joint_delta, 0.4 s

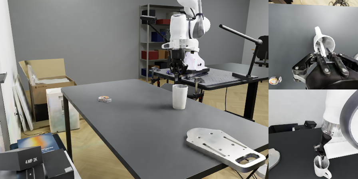R joints 30 24 6 -126 1 152 36, 445 341 165, -2 6 -100, 3 100 6, 24. Camera 1274 1206 417, -51 -82 -26, -85 53 0

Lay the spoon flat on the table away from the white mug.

R522530487558453460488499
